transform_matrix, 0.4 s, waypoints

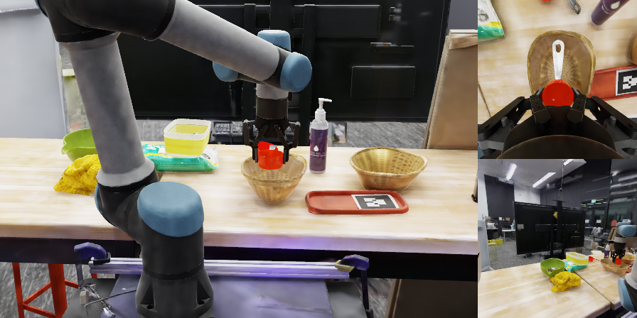R 316 -253 106, 1 0 -100, -28 -96 -1, 59. Camera -909 17 563, 93 -14 -35, -15 -99 0
matrix: 0.961 -0.276 0.010 0.316 -0.276 -0.961 0.003 -0.253 0.009 -0.006 -1.000 0.106; gripper: 0.059

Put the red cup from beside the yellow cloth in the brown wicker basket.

matrix: 0.961 -0.276 0.015 0.317 -0.276 -0.961 -0.002 -0.258 0.015 -0.002 -1.000 0.093; gripper: 0.019
